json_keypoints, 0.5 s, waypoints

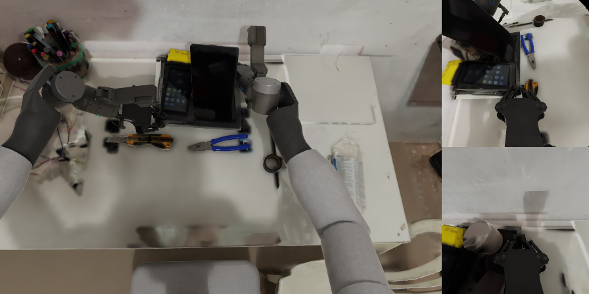R 734 -119 42, 78 17 -61, 9 -98 -15, 14. L 543 87 53, 7 -71 -70, -99 4 -15, 14. Camera 149 -4 842, 38 -7 -92, -4 -100 7
{"right": {"points": [640.2, -138.6, 114.4, 732.0, -101.7, 44.3, 735.2, -135.5, 39.1]}, "left": {"points": [534.5, 171.5, 137.2, 526.5, 87.6, 50.2, 559.8, 86.1, 55.1]}}

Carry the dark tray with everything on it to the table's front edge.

{"right": {"points": [645.3, -137.2, 128.1, 739.4, -106.7, 59.5, 741.4, -126.4, 56.4]}, "left": {"points": [536.3, 172.9, 143.0, 536.2, 87.7, 57.9, 556.0, 87.0, 61.0]}}
